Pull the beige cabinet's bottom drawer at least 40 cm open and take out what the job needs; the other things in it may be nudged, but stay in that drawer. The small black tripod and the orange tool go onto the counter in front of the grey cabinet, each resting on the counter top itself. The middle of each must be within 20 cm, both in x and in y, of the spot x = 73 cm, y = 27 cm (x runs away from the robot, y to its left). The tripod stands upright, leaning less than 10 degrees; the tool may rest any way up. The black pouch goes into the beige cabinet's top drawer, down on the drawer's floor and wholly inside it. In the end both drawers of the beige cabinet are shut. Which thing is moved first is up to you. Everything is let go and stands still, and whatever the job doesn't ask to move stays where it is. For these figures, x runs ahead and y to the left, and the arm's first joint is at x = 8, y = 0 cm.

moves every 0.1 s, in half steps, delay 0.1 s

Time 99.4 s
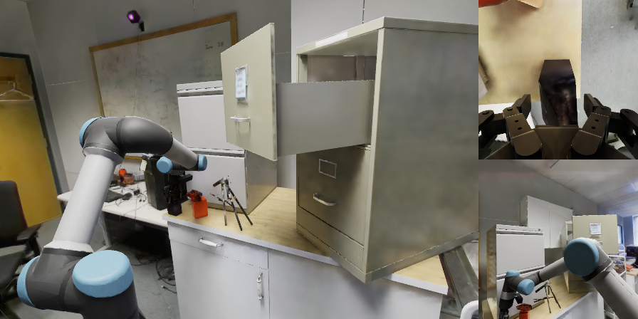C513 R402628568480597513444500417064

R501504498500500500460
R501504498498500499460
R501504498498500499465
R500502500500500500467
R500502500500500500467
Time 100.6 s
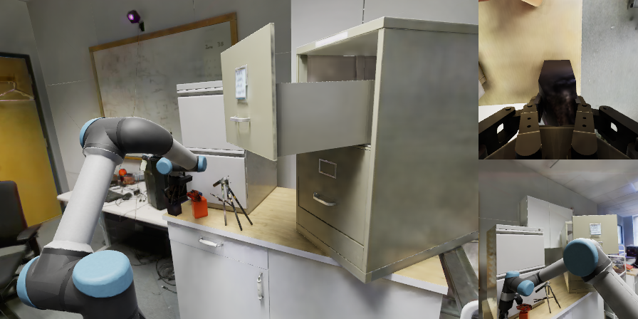C513 R402628568480597513444499417034

R507394492500498500490
R514376486501496498490
R525366473501494496490
R531368466500492494490
R537370460501492492490
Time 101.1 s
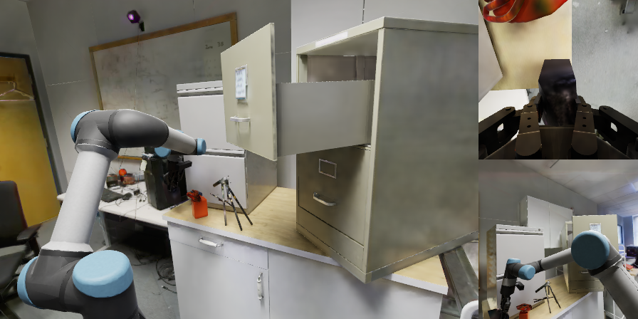C513 R404606564481598511447499415034

R537370460501490492490
R538370458503492492490
R536370458500490494490
R537370456501492492490
R537370456501490492490
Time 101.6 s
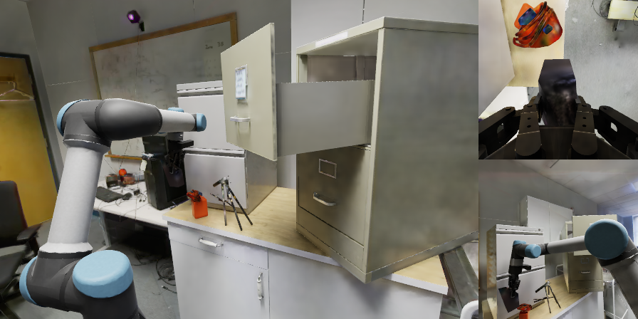C513 R413577553486599508454500411034

R537370456503492492490
R536370458502490494490
R537370456501490492490
R537370456501490492490
R538370454501492492490
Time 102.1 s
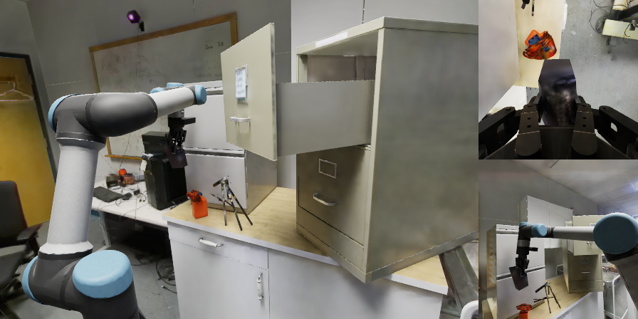C513 R421550543491599506461502408034

R537372456501492492490
R531388460500492494490
R527406467502492494490
R516448480
R507476492
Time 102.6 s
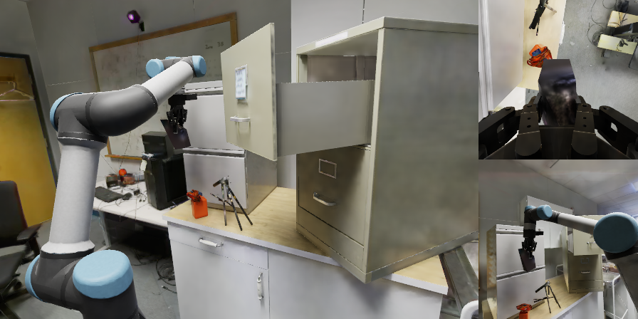C513 R427528536495600506466504406034

R501492498
R501490498
R501492498
R501494498
R501494498
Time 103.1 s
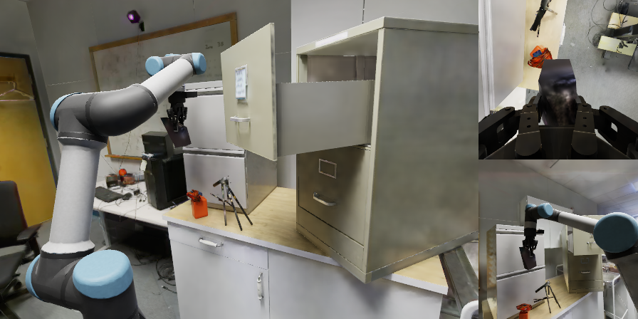C513 R427528535495600506466504406034

R501496498
hold
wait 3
R530480500506502496490
R605426493518506485490
R704350470533510467490
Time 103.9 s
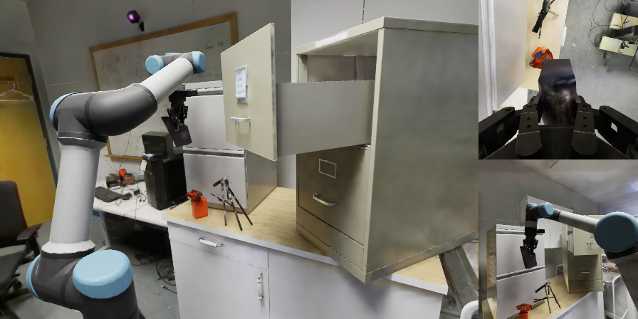C513 R433524535498599510465509407034

R663376471525508473490
R697340436528512463490
R727294385531518449490
R701318395527516454490
R675316365521518452490
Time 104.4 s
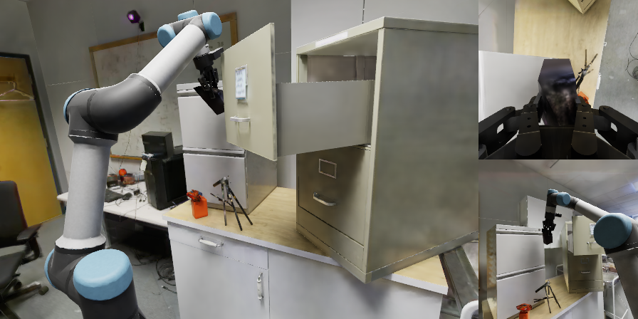C513 R483482517533589532464543417034

R654310340515522450490
R631334358513520456490
R581374380506516464490
R546418419504510476490
R537430430502508482490
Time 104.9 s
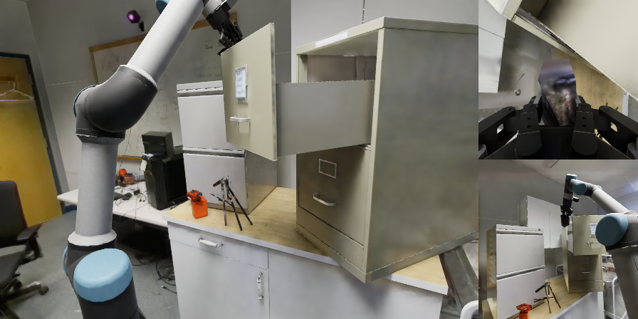C513 R507450488562572532469559426034

R508484484
hold
R501502503
hold
hold
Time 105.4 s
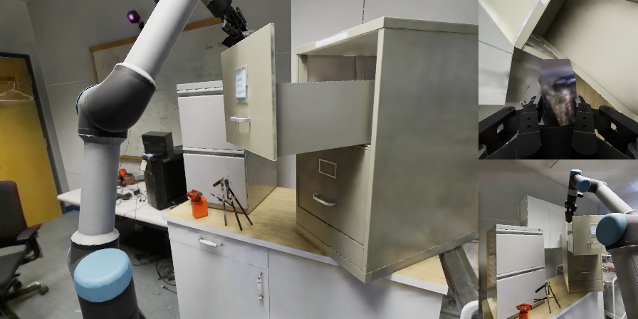C513 R507447486563571531470560426034

R512516496497500503490
R535552474485500512490
R565600442472498526490
R585642403460494541490
R590672371459492556490
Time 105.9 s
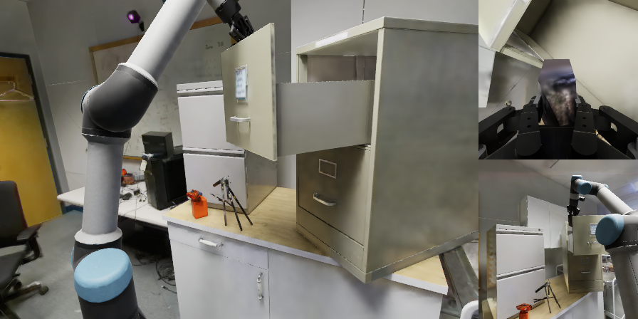C513 R517462477553582521464544418034

R579684343462490565490
R558680330472490573490
R533660329484490575490
R509634342498494571490
R494604366508496562490
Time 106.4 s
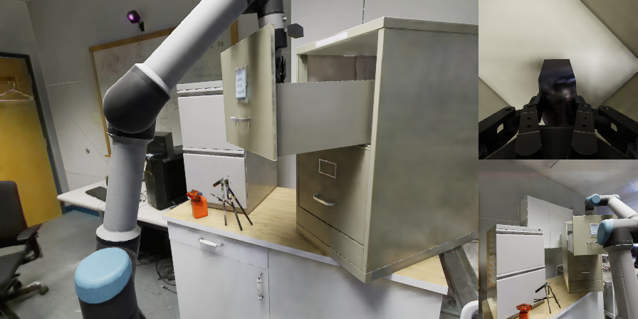C513 R528500440500600505458505409034

R487574398510498548490
R490544437508500531490
R495520473504500514490
R500508494
hold
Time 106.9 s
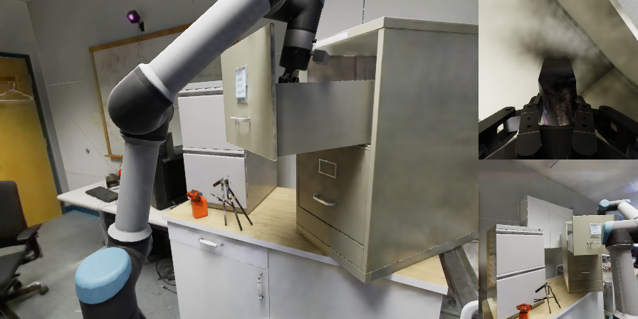C513 R526509426478597510458500409034

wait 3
R499502502
R499504502
R499506502
R499506502
R497504501
hold
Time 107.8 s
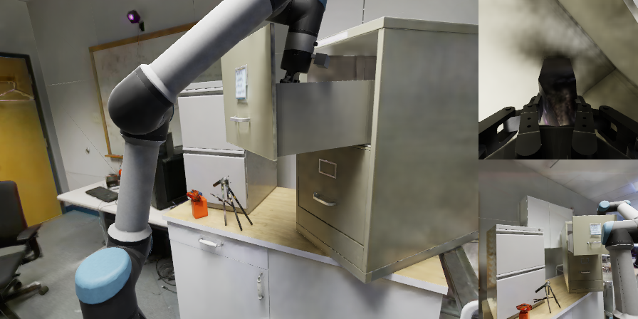C513 R527511426477597510458500409034

R496502501
hold
R497502501
R497502501
R497502501
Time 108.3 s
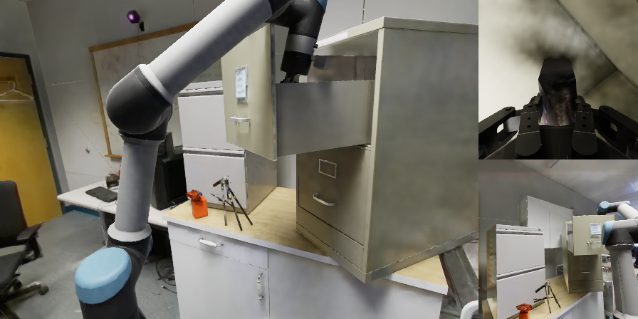C513 R527512426477597510458500409034

R496502501
R496500501
R496502501
R497502501
R497502501
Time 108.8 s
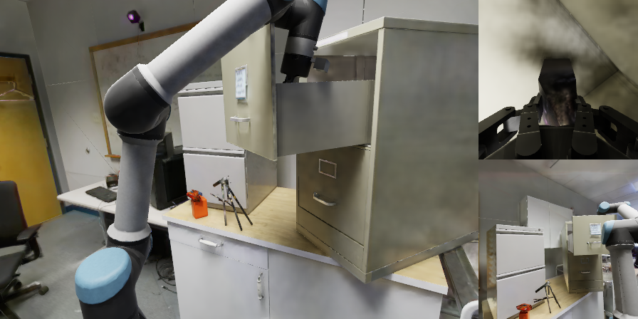C513 R527514426477597510458500409034

R497502501
R496500501
R496500501
R496500501
R497502501
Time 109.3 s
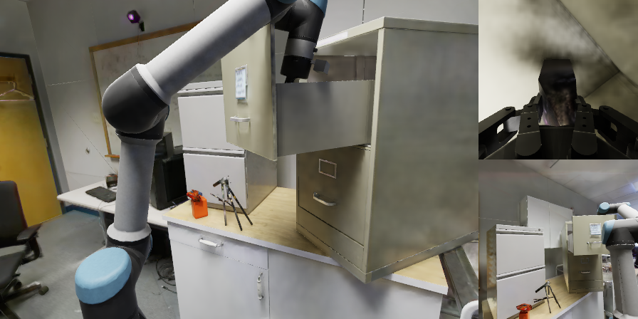C513 R527515426477597510458500409034

R500500500
hold
hold
hold
hold
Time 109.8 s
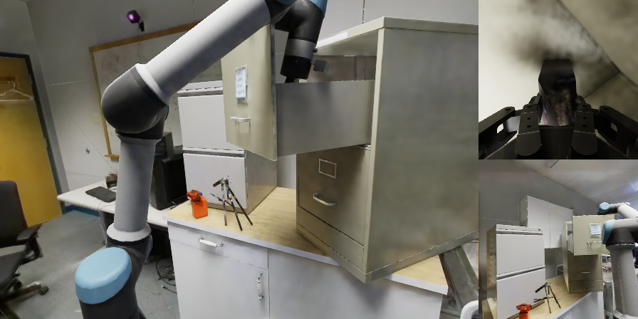C513 R527515426477597510458500409034

R500500500500500500532
R500500500500500500532
R500498500500500500532
R500496500500500500524
R500470500501500498511
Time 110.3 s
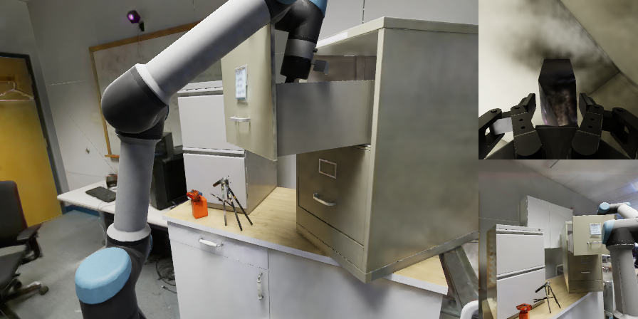C513 R527514426477597510458500409066

R504448501
R517420506509506486500
R528412512517510476500
R533406516522514468500
R532408518520514467500
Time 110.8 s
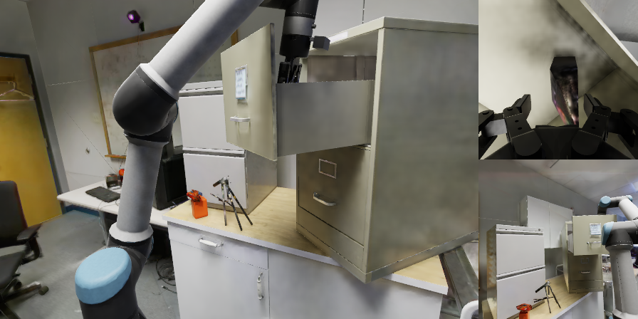C513 R530498428491598519455513412066

R527410525520518467460
R521408535522518468460
R507406553521522469460
R496406564521524471460
R483406577520526473468
